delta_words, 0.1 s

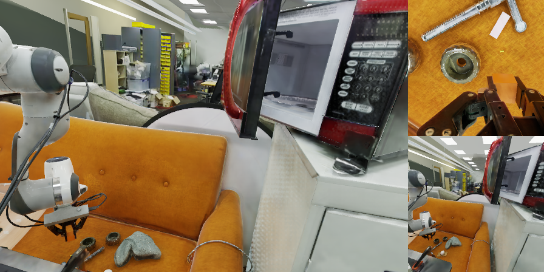R -484 716 684, 1 100 -1, -87 1 -50, 26. Camera 794, 3 34 94, 100 -8 0

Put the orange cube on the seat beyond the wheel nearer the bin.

R right 19 up 2 away 30 ccw 1 tipleft 1 close 25
